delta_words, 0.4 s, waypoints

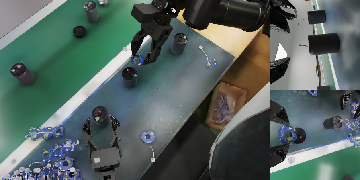R 15 645 398, -39 87 -31, -63 0 78, 48. L -114 658 186, -21 14 97, -97 -12 -19, 59. Camera 792, 0 92 39, 100 0 0

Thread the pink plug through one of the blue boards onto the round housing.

R left 4 up 2 away 2 tipaway 0 close 5 L right 0 tipaway 0 open 1
